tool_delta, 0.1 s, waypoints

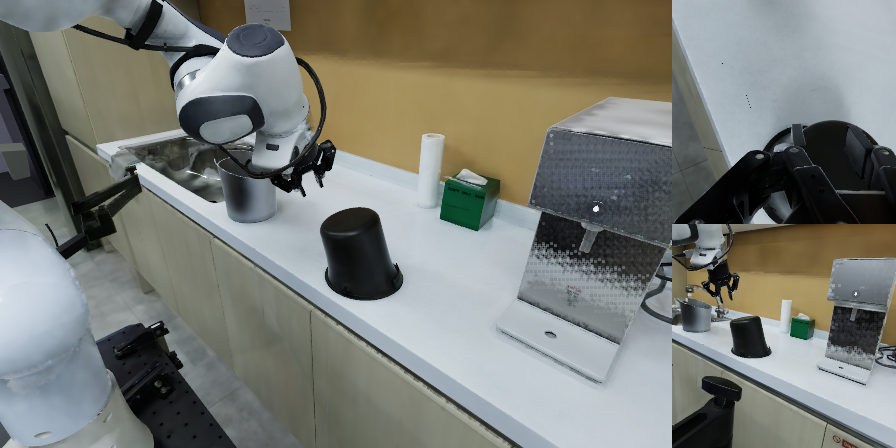R -52 305 713, 14 83 55, 86 -37 34, 37. Camera 520, 0 48 88, 100 0 0

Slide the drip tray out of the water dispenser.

R424528480486505531499
